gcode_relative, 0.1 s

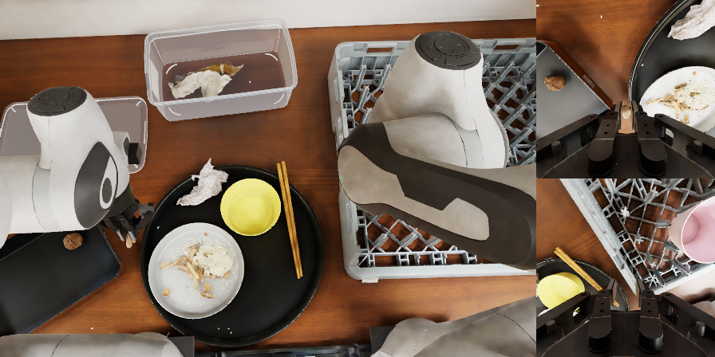R 286 -153 176, -9 8 -99, -53 -85 -2, 27. L 243 273 101, -25 1 -97, -5 -100 1, 12. Camera 24 28 889, 37 -2 -93, -5 -100 0

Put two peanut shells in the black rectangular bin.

T1 G91 G1 X-6.5 Y22.5 Z-14.0 A-0.6 B-1.5 C7.2 S27.2
T2 G91 G1 X2.2 Y26.5 Z-0.2 A-0.1 B-1.8 C0.2 S0.0
